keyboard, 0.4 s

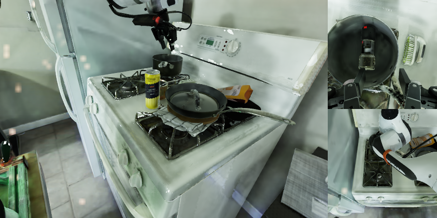R 27 157 812, 31 92 23, 69 -5 -73, 56. Camera 341, 2 53 85, 100 -4 0

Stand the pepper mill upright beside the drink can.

> a8 f22 w29 k1
